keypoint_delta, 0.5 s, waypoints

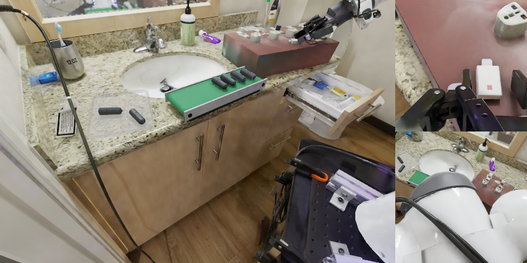R 402 242 778, -76 64 6, 9 0 100, 45. Camera 354, 3 70 71, 100 -4 0

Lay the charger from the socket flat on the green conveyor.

R514460500514515501511513493
